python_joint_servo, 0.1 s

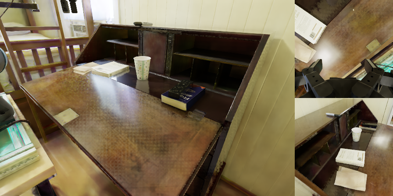R joints -204 -115 111 -88 -89 17, 349 -4 310, 3 0 -100, -65 -76 -2, 85. Camera 70 -665 294, 65 59 -47, 68 -73 2
arm.servo_j([-3.556, -2.000, 1.945, -1.540, -1.557, 0.296])
arm.gripper.move(0.085)

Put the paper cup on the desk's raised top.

arm.servo_j([-3.556, -1.952, 1.978, -1.663, -1.556, 0.277])
